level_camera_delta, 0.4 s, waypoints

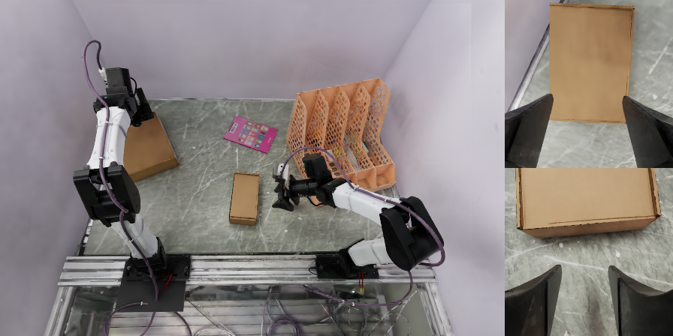R 114 869 413, -83 55 12, 15 1 99, 56. L -379 721 620, -35 72 60, 88 3 48, 83. Camera 943, 3 85 52, 100 -4 0

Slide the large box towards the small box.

R500500500500500500501 L439576645509503502501
